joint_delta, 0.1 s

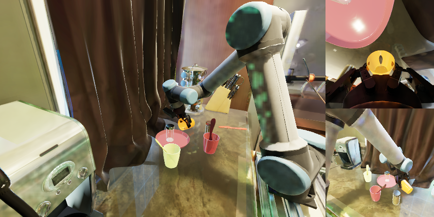R joints -206 -65 110 -133 -116 -85, 504 -215 39, -22 -37 -90, 87 -50 -1, 68. Camera 213 622 504, 44 -81 -39, -88 -48 1

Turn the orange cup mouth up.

R463466510502578459460
